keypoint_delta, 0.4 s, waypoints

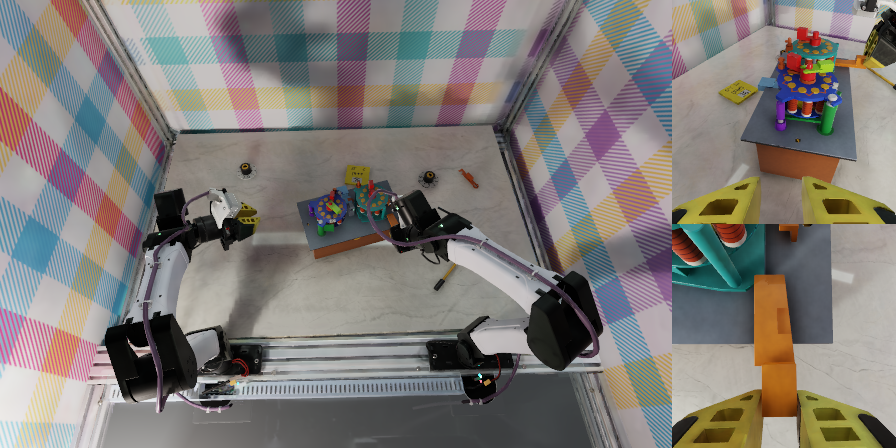R 164 839 445, -14 86 48, 96 -1 30, 16. L -199 747 446, 83 31 46, 49 -1 -87, 20. Camera 959, -1 87 49, 100 1 0

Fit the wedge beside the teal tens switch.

R494499516520500505490500496 L500500500498500504502500496
